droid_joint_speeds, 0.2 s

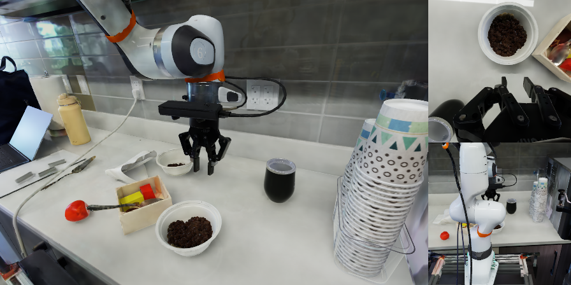R joints -7 -1 3 -139 -3 128 -10, 435 -39 139, -18 -3 -98, -13 99 -1, 34. Camera 59 -323 425, 76 50 -41, 53 -85 -4

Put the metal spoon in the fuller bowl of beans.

[0.07, -0.13, 0.07, -0.18, 0.09, -0.03, 0.26, 0.59]
